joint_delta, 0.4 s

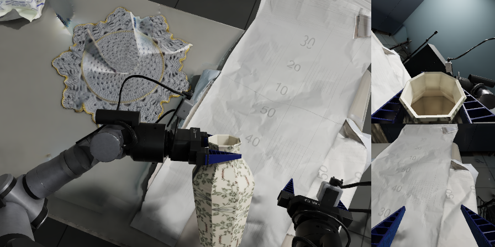R joints -11 -6 -7 -137 -14 86 -92, 444 -217 156, 81 13 -57, 14 -99 -3, 103. L joints -22 43 -17 -114 108 35 96, 412 -4 283, 41 -91 1, -58 -25 78, 71. Camera 150 -7 1053, 32 16 -93, 43 -90 0

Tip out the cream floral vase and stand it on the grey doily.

L524468477569573519424460
